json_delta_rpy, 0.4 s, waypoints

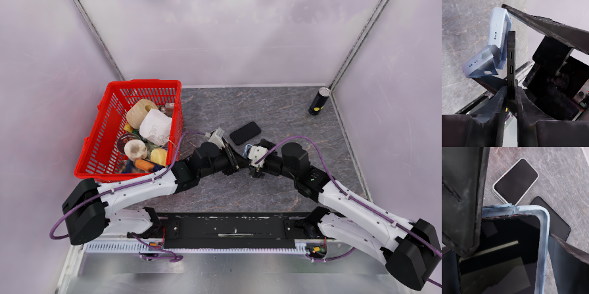R 235 -78 170, 52 77 -37, 82 -34 46, 78. L 195 -57 198, 48 -79 -38, -8 -47 88, 8. Camera -109 17 851, 49 3 -87, 1 -100 -3

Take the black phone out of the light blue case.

{"right": {"position": {"x": -1.3, "y": -2.1, "z": -4.4}, "rotation": {"roll": -1.2, "pitch": 0.7, "yaw": -0.4}, "grip": 0.82}, "left": {"position": {"x": 4.8, "y": 0.1, "z": 4.7}, "rotation": {"roll": -1.0, "pitch": -0.6, "yaw": 0.8}, "grip": 0.00}}
